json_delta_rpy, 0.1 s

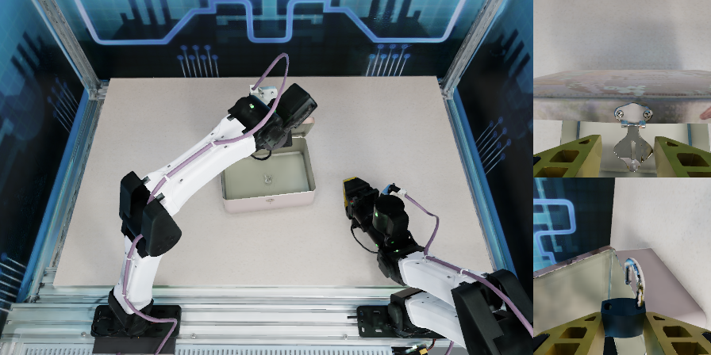R 299 -190 125, 89 34 -31, -27 -14 -95, 23. L 377 11 238, 60 10 -79, 14 -99 -2, 34. Camera -165 -5 967, 50 1 -86, 1 -100 -1

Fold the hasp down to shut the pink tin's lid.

{"right": {"grip": 0.00}, "left": {"position": {"x": 0.3, "y": -0.3, "z": 0.2}, "grip": 0.38}}
